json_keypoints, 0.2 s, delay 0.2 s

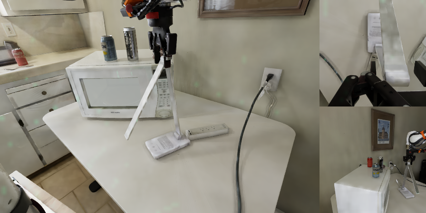R 496 -147 369, -1 0 -100, 55 83 -1, 64. Camera 12 -407 519, 75 43 -50, 47 -88 -5
{"arm": {"points": [496.6, -146.5, 488.7, 472.8, -181.8, 368.9, 519.0, -111.8, 368.4]}}

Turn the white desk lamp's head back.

{"arm": {"points": [501.1, -150.8, 486.7, 495.6, -161.1, 366.8, 508.3, -141.9, 366.7]}}
